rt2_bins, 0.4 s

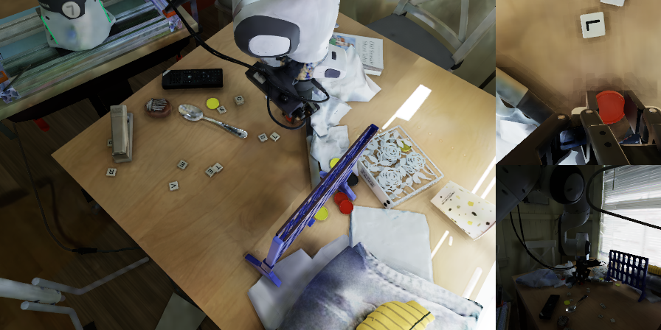R 521 309 22, 1 0 -100, -100 -7 -1, 30. Camera 844 -68 676, -37 28 -89, 58 81 2

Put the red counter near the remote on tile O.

0 89 105 146 128 128 113 255
